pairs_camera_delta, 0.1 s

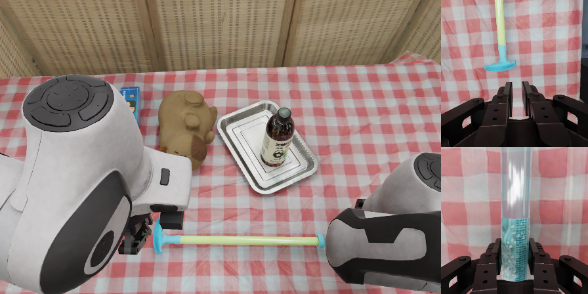R 290 200 731, 0 51 86, 0 86 -51, 26. L -124 126 561, -1 50 87, -3 87 -50, 12. Camera 775, 0 -52 -85

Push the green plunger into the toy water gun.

R: position x=+72 y=+9 z=-5 rotation rx=-0.5 ry=-1.3 rz=-1.6 grip=-26 | L: position x=+47 y=+43 z=+62 rotation rx=-1.2 ry=-1.1 rz=-2.9 grip=+1
